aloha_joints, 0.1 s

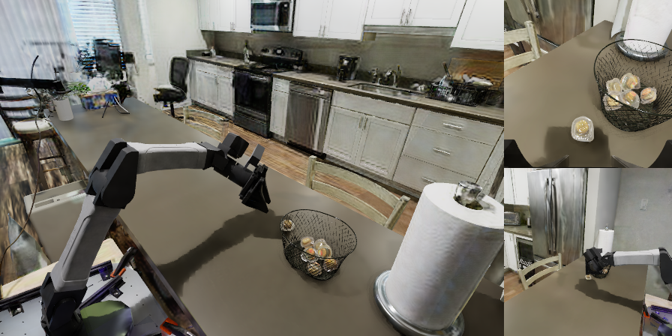R joints 2 125 109 -29 48 32, 549 -86 92, 52 -72 -47, -80 -60 5, 48. Camera 74 -534 578, 59 65 -48, 75 -66 3
[0.042, 2.179, 1.905, -0.498, 0.829, 0.566, 0.65]

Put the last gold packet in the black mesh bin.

[0.058, 2.193, 1.846, -0.384, 0.877, 0.599, 0.65]
